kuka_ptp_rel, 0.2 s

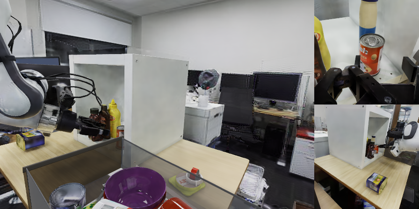R joints -13 7 16 -151 -143 125 -14, 549 -65 130, 84 -43 -33, -46 -89 1, 68. Camera 140 -591 373, 80 56 -21, 58 -81 5

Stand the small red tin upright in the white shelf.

PTP_REL {A1 -0.01, A2 -0.02, A3 0.04, A4 -0.08, A5 0.00, A6 -0.03, A7 0.03}
